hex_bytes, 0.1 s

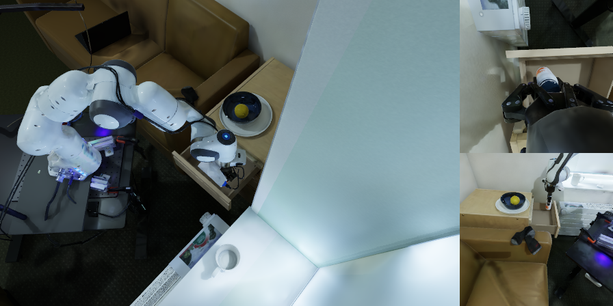R -23 1273 540, -4 100 -2, -69 -1 72, 50. Camera 1434, 0 89 46, 100 0 0

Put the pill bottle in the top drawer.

80780186D8038057F4E30
